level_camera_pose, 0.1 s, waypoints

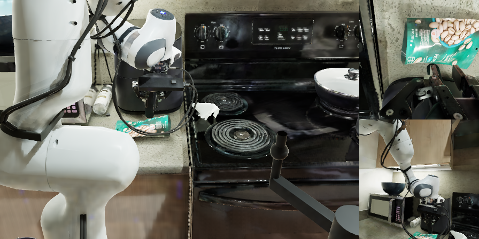R -96 575 1085, -14 95 28, -98 -10 -17, 29. Camera 697, 0 51 86, 100 0 0
R476644521486595528402490483029

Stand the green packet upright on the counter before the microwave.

R482647527480591537403488478000
